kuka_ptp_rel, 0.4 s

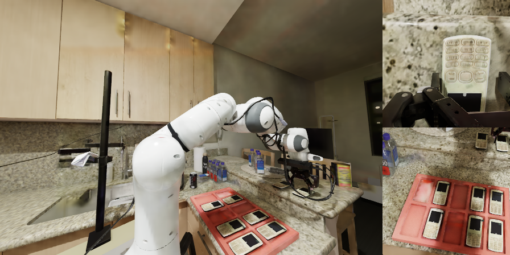R joints -21 55 7 -64 -6 120 3, 744 -218 142, 1 -1 -100, 26 96 0, 68. Camera -126 -287 467, 65 76 5, 76 -65 -1

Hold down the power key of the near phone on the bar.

PTP_REL {A1 4.17, A2 1.60, A3 -0.01, A4 4.19, A5 0.31, A6 -2.71, A7 3.91}
GRIP(24.0)
